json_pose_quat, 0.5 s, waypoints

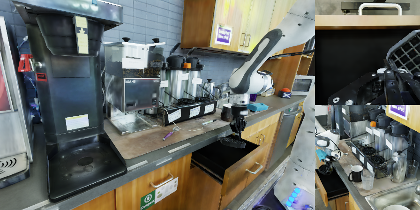R 274 -129 155, -19 9 -98, 3 100 9, 3. Camera -17 631 504, 75 -60 -27, -61 -79 5
{"arm": {"position": [0.274, -0.129, 0.155], "rotation": [0.098, -0.012, -0.994, -0.045], "gripper": 0.003}}

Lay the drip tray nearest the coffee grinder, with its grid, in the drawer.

{"arm": {"position": [0.290, -0.105, 0.070], "rotation": [0.022, -0.007, -1.000, 0.013], "gripper": 0.000}}
